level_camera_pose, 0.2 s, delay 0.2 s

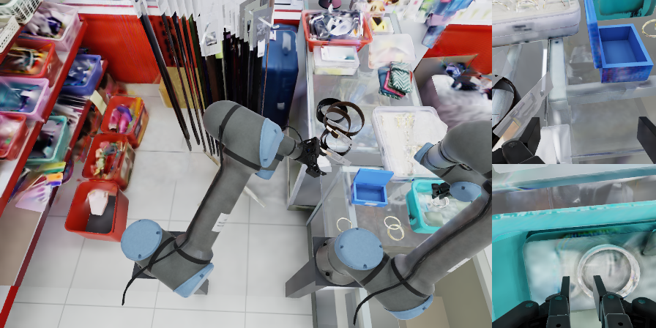R 801 1134 458, 0 100 0, 99 0 -10, 23. L 351 1130 601, 81 58 -7, -13 6 -99, 87. Camera 1241, 0 88 47, 100 0 0
R700784364500600500599500490023 L588782400581558493487506401087

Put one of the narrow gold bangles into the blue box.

R700776365500600500599500490023
